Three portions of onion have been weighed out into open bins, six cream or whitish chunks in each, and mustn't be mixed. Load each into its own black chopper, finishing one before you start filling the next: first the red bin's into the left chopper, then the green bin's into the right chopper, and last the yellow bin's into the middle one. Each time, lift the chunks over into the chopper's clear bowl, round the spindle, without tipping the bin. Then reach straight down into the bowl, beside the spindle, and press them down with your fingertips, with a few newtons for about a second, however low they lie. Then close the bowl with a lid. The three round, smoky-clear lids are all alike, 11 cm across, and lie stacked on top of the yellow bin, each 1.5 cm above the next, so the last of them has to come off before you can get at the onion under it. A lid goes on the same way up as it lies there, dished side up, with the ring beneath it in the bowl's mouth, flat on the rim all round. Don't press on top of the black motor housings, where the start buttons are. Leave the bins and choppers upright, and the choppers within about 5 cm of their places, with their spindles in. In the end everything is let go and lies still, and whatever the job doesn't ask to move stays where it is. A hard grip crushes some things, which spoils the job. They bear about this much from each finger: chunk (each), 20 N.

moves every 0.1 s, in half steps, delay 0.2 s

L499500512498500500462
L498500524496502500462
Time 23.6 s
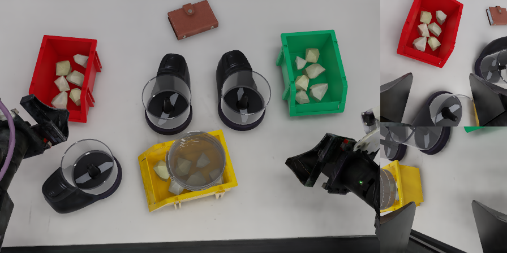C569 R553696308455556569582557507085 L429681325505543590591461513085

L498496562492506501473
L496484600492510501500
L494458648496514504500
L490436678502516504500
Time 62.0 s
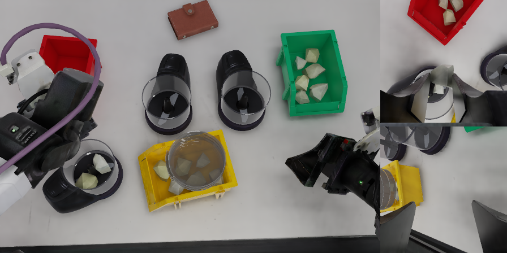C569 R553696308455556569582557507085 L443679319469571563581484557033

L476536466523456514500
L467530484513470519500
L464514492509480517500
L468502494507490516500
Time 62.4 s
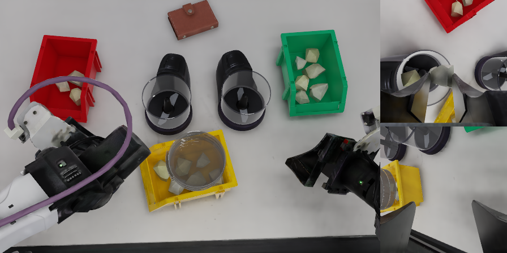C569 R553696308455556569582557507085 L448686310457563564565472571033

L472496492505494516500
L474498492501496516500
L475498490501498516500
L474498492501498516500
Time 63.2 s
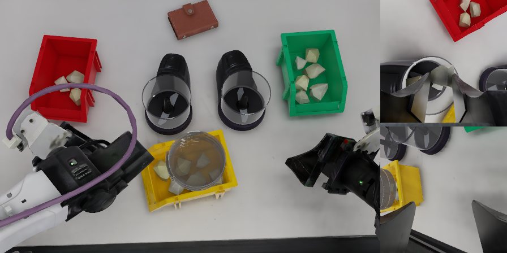C569 R553696308455556569582557507085 L444687309449559563561473575033

hold
L504500500
L504500500
L504500500
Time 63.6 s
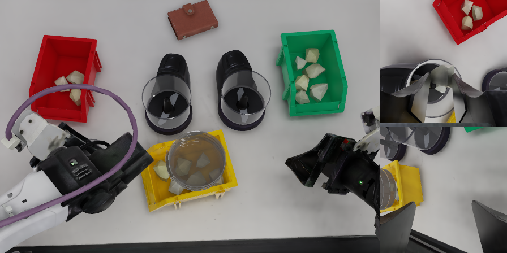C569 R553696308455556569582557507085 L443686309447557563562475575033

L500512502496500504500
L496522502491500507500
L496532502487498513500
L496538504485498515500
L498540504485498515500
L496538504485498515500
L496532506487498513500
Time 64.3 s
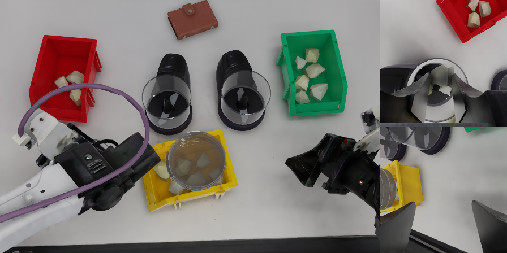C569 R553696308455556569582557507085 L443691309443557559563484576033

L495530508487496511500
L497526508489498509500
L499522510491498507500
L501512510
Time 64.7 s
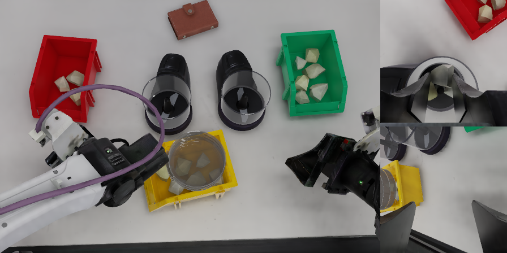C569 R553696308455556569582557507085 L443697309438557555564496577033

L501504510
L501498510500498496514
L501496510500498496508
L501496510500498496506
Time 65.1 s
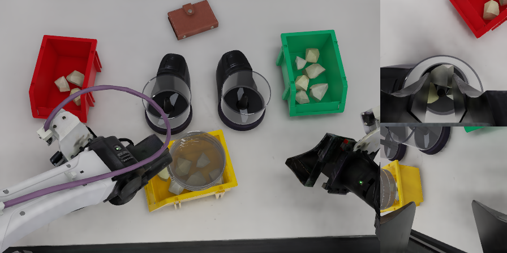C569 R553696308455556569582557507085 L442700309436556553564500577034

L501496508
L506494506
L506494504
L506494504
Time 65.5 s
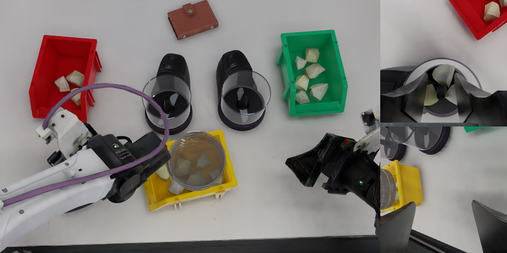C569 R553696308455556569582557507085 L442700309436556552564501577041

L504496502
hold
hold
hold
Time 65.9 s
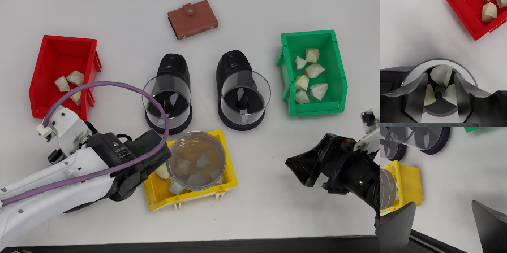C569 R553696308455556569582557507085 L442699310436556553564500577041

L504488496505500492500
L509476493511504489500
L509436493522504477500
L507406488528504470500
L498374494520500475500
L492354499509496487500
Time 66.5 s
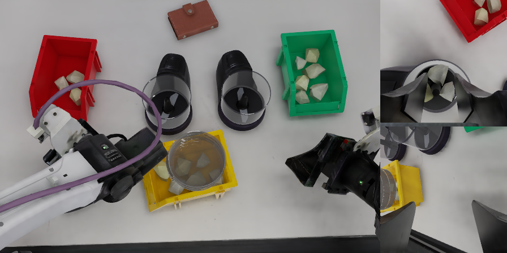C569 R553696308455556569582557507085 L443693311441557557563489577041

L473398546495476486524
L447454583483456481524
L425510611476442474518
L436532624474442464500
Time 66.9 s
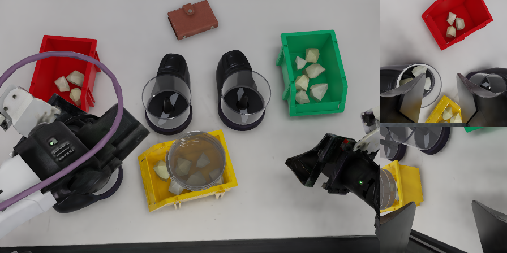C569 R553696308455556569582557507085 L442670316447558561554469578056

L453530631485446455500
L461524638495444450500
L466546626499454458500
L471570610496466466500
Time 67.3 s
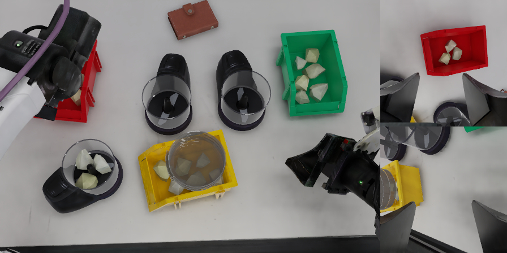C569 R553696308455556569582557507085 L428670337440571535519469593065

L485598571489482479500
L499602552487492485500
L510582533491496491500
L513560523492498493500
